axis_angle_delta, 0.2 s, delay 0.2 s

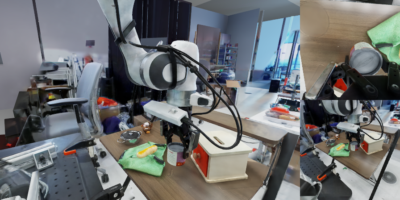R 588 -55 94, -2 1 -100, -19 98 1, 64. Camera 284 -402 387, 48 84 -24, 87 -50 0

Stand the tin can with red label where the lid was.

position: -2.1 -5.6 0.0; rotation: -0.16 -0.88 -0.44 1.8; gripper: 2.4
